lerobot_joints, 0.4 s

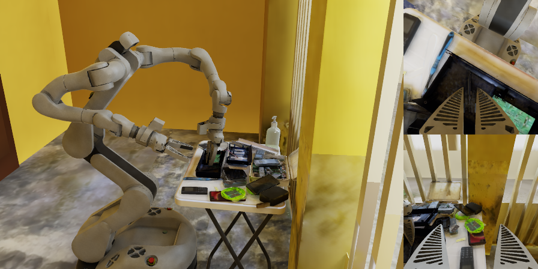R joints -127 2 9 -163 6 -18 6, 338 -256 196, 93 1 -38, 1 -100 -1, 119. L joints -42 24 116 -94 -12 1 -64, 410 -3 50, -15 -7 -99, -45 89 0, 24. Camera 544 -1769 843, -9 93 -34, 100 10 0
{"right_j1.pos": -127.3, "right_j2.pos": 2.3, "right_j3.pos": 8.5, "right_j4.pos": -162.8, "right_j5.pos": 6.1, "right_j6.pos": -17.5, "right_j7.pos": 6.2, "right_grip.pos": 99, "left_j1.pos": -42.2, "left_j2.pos": 24.1, "left_j3.pos": 116.1, "left_j4.pos": -93.8, "left_j5.pos": -11.9, "left_j6.pos": 1.5, "left_j7.pos": -64.2, "left_grip.pos": 20}

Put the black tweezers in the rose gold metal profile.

{"right_j1.pos": -127.3, "right_j2.pos": 2.3, "right_j3.pos": 8.5, "right_j4.pos": -162.8, "right_j5.pos": 6.1, "right_j6.pos": -17.5, "right_j7.pos": 6.2, "right_grip.pos": 99, "left_j1.pos": -41.7, "left_j2.pos": 23.4, "left_j3.pos": 116.5, "left_j4.pos": -92.8, "left_j5.pos": -11.8, "left_j6.pos": 1.1, "left_j7.pos": -63.7, "left_grip.pos": 20}
